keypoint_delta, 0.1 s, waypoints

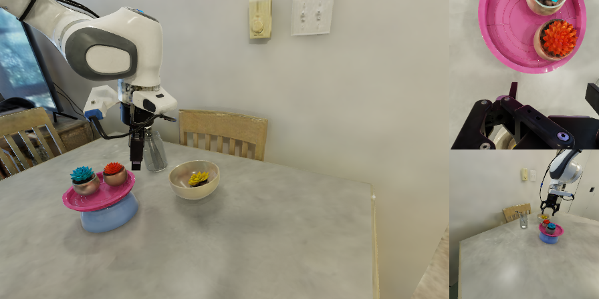R -259 278 524, -31 95 8, -28 -17 95, 85. Camera 428, -3 45 89, 100 7 0

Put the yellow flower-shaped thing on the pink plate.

R550507516526499494514513482
